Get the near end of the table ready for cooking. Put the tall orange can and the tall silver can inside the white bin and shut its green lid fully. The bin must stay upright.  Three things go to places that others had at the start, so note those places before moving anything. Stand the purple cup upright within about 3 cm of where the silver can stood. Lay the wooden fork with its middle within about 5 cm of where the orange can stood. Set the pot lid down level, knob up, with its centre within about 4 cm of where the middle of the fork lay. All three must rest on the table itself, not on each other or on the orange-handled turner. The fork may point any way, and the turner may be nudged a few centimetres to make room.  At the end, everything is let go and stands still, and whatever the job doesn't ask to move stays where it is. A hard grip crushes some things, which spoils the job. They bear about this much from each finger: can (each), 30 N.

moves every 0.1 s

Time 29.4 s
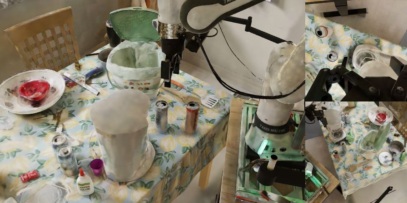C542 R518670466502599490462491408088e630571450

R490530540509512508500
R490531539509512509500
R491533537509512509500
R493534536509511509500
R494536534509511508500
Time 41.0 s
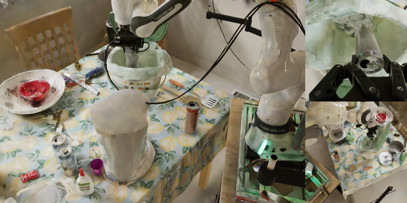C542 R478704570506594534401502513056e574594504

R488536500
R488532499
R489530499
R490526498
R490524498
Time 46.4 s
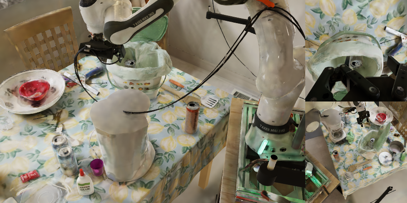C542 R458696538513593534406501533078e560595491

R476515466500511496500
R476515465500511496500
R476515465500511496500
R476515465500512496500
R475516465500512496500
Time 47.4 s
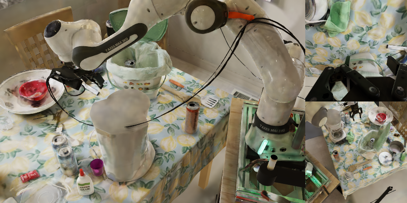C542 R442707509525591532417503556078e541613480

R486516457498512496500
R489517457498512496500
R491518456498513496500
R494518455498513496500
R496518454498513496500
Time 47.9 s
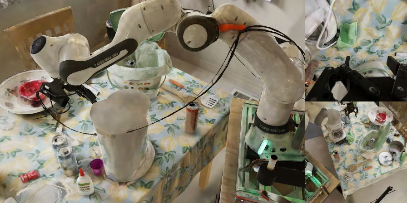C542 R438713492530591529426504567078e534623472

R499517454498512497500
R501517454498512497500
R504516454498512496500
R506515454498512496500
R507515454498512496500
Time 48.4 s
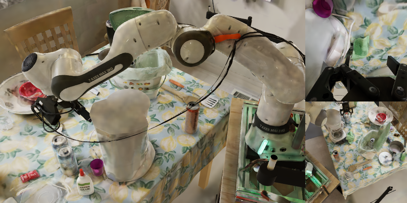C542 R438720475535590525435504576078e530631465

R508516454498512496500
R509517454498512496500
R509517454498512496500
R510521457498511496500e495531474
R510525460498510496500e496531475
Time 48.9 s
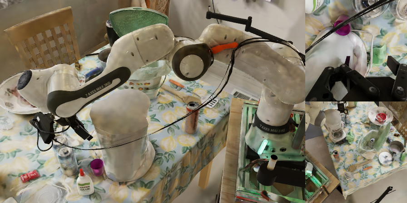C542 R440727459540589520446505584078e528638457

R508519473499507497500
R507520479499504498500
R506520483498503498500
R505520486497502499500e499512493
R503519488497502499500
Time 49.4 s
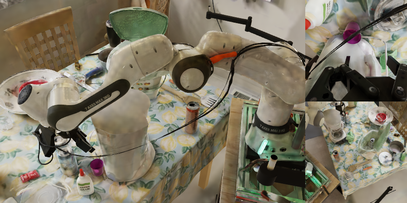C542 R442734452542588519450505586078e528643453

R503517490
R503515490
R502514490
R502513491
R502512491e500503492
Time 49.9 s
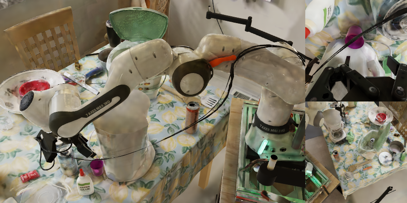C542 R443739450543588519450505587078e528645451

R503512492e500502491
R503511492
R503509493498498499500
R503506494497497499500
R503505496496498499500
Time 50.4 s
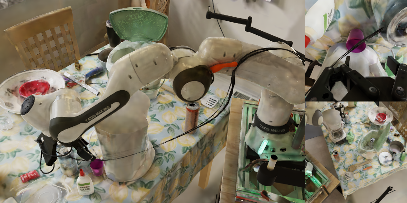C542 R443741449542589520452504587078e528646449

R503503496496498499500
R504502497496498498500
R504501496496498498500
R503501497497498498500
R503500498
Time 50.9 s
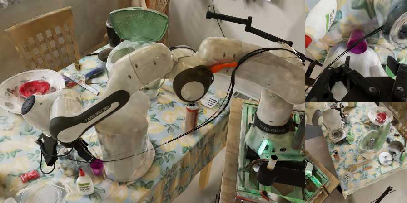C542 R443742448542589518451506587078e528646449

R502500499
R502500499
hold
hold
hold
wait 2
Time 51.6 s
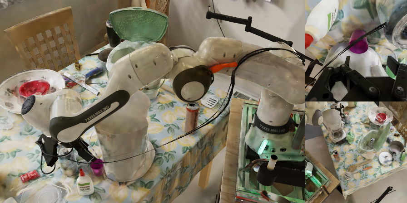C542 R444742448543589517450507586078e528646449

hold
hold
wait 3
R501505496498500500500
R503511492497500500500
R505516490495500500500
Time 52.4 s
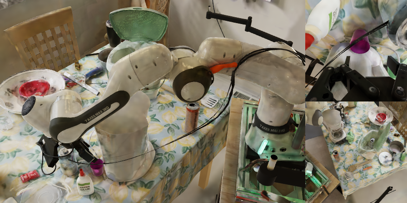C542 R445743447544588517450509586078e528646449

R506520488495499500500
R505522490495499501500e500497497
R505523492496500501500
R504522496
R503522498
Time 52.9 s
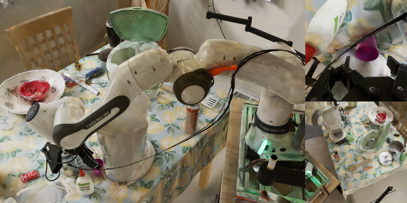C542 R448750445546588513451513586078e528647448

R502520499
R502519499
R501513499e501494494
R499508499e501493494
R498504499
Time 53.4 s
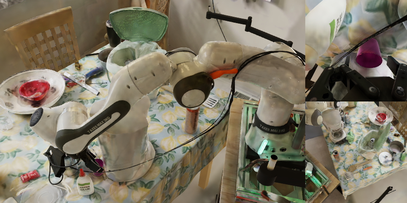C542 R449755444546588513451513586078e528648447

R497503499
R497503500499499502460
R497503501499499502460
R499502501499499502460
R500501500499500501460
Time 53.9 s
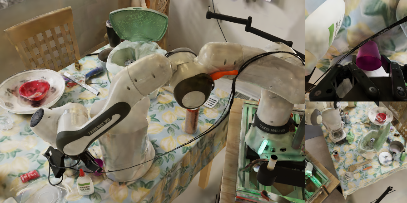C542 R448756444544589513450512586052e528648447

R502498499500500500460
R502496499500500500460
R502497499500500500460
R501497499500500500460
R501497499
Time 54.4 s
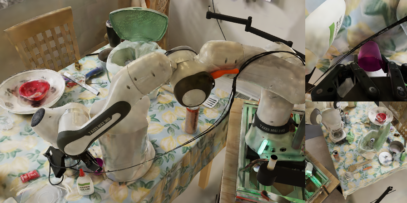C542 R448756444544589513450512586048e528646447

R501498500
hold
hold
R497491501
R494482502
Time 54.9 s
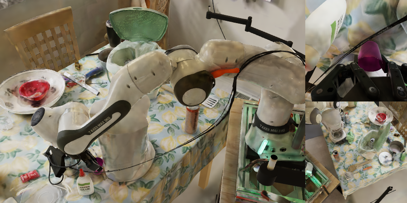C542 R448755444543589513450512585048e528645447

R491473505
R490468507
R488462515500495499490
R485460521500490498490
R482455532501484498490e499504502
